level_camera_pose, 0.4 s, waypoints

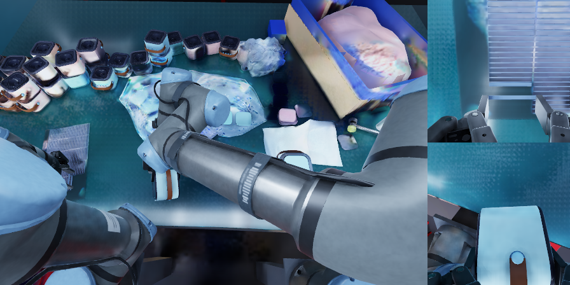R -151 638 197, -19 77 -61, 93 34 14, 71. L -509 731 223, 0 100 0, -19 0 98, 52. Camera 768, -1 89 45, 100 1 0
R462659299481577439593534514071 L373683306500600500481500598052

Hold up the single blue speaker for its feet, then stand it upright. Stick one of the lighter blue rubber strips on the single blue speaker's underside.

R462658300479577440592536514054 L373683306500600500482500598053
